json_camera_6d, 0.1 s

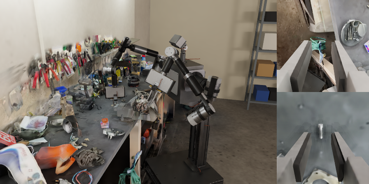R -182 113 1940, 1 94 34, -98 7 -17, 19. L 69 45 1389, -43 87 23, -81 -48 32, 18. Camera 805, 0 -94 -34
{"right": {"position": [-0.182, 0.113, 1.940], "rotation": [0.184, 0.338, -0.923, -0.983, 0.069, -0.171], "gripper": 0.019}, "left": {"position": [0.069, 0.045, 1.389], "rotation": [-0.394, 0.047, -0.918, -0.813, -0.483, 0.325], "gripper": 0.018}}

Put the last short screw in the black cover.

{"right": {"position": [-0.183, 0.116, 1.940], "rotation": [0.184, 0.341, -0.922, -0.983, 0.071, -0.170], "gripper": 0.020}, "left": {"position": [0.068, 0.047, 1.390], "rotation": [-0.394, 0.050, -0.918, -0.813, -0.485, 0.322], "gripper": 0.017}}
